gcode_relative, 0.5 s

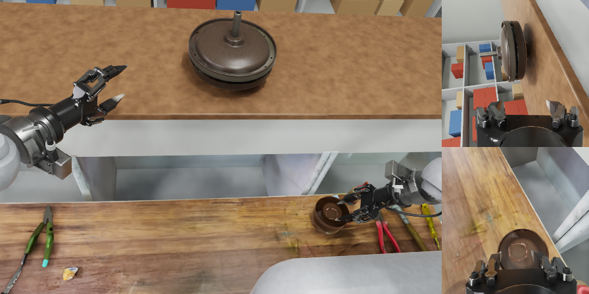R 400 -249 101, 17 45 -88, 94 -35 0, 51. L 542 307 447, 77 -61 -19, -9 19 -98, 76. Camera -9 203 996, 57 -12 -81, -8 -99 10

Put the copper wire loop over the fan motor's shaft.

T1 G91 G1 X6.0 Y4.4 Z-9.5 A0.3 B-0.1 C4.2 S49.9
T2 G91 G1 X0.0 Y0.0 Z0.0 A0.0 B0.0 C0.0 S75.9
